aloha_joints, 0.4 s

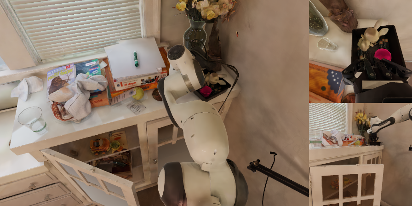R joints -41 55 12 -46 -41 123 -106, 671 -586 42, 9 -56 -82, -99 3 -13, 20. Camera 168 -11 754, 55 -34 -76, -53 -85 -1
[-0.720, 0.963, 0.214, -0.811, -0.711, 2.143, -1.844, 0.23]

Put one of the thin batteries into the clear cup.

[-0.736, 0.990, 0.225, -0.788, -0.704, 2.183, -1.881, 0.23]
